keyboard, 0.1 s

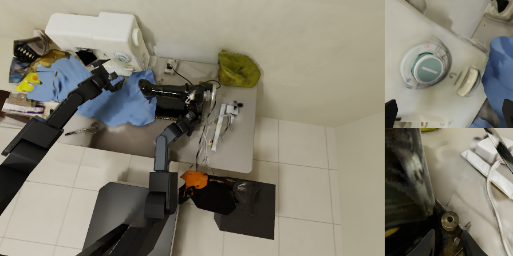R 18 858 288, 65 49 58, 67 -1 -74, 26. L -365 718 485, 41 40 82, 41 72 -56, 100. Camera 891, 0 96 27, 100 0 0

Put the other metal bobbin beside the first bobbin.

R> x1
